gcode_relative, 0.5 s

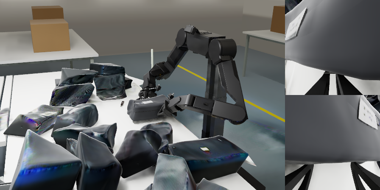R 329 -98 55, 37 71 -60, 81 8 59, 68. L 316 71 53, 52 -62 -59, -78 -6 -62, 10. Camera 1003 1617 790, -33 -88 -34, -94 35 0

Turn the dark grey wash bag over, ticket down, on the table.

T1 G91 G1 X54.8 Y-6.0 Z41.5 A-0.4 B-0.3 C-3.0 S68.4
T2 G91 G1 X62.5 Y-5.4 Z41.3 A-0.2 B0.2 C-2.6 S9.6
